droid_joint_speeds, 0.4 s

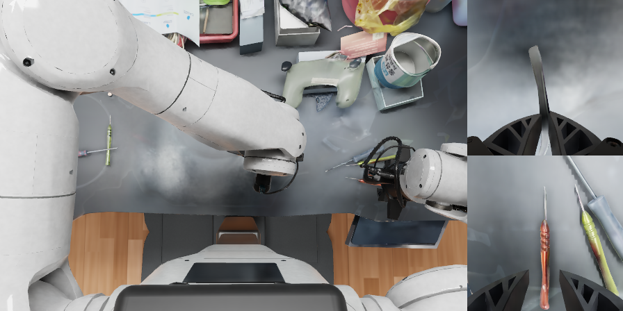R joints -130 12 72 -129 28 38 16, 159 -327 51, -1 0 -100, 98 -21 -1, 26. L joints 174 96 -137 -106 -3 11 -46, 220 -54 63, 1 0 -100, 13 99 0, 13. Camera 142 -6 854, 10 2 -99, 0 -100 -2

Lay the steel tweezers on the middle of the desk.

[-0.02, -0.02, 0.01, 0.01, -0.01, 0.01, 0.00, 0.72, 0.00, 0.29, 0.15, 0.23, -0.24, -0.01, 0.18, 1.00]
